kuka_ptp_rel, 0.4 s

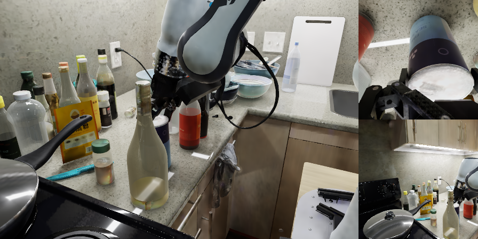R joints 34 -3 -41 -151 -13 168 13, 502 -52 125, 31 -5 -95, 14 99 -1, 84. Camera 159 469 422, 43 -81 -41, -88 -47 0

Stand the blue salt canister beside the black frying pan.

PTP_REL {A1 0.35, A2 1.31, A3 -0.02, A4 -0.77, A5 0.64, A6 1.75, A7 -0.06}
GRIP(44.7)
